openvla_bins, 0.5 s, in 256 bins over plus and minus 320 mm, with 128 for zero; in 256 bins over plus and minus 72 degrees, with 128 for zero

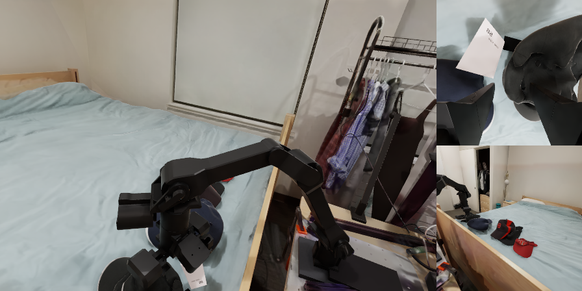R -110 274 514, -15 86 48, -61 31 -73, 49. Camera 592, 11 -90 -42

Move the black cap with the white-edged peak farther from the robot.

127 129 127 145 122 153 145
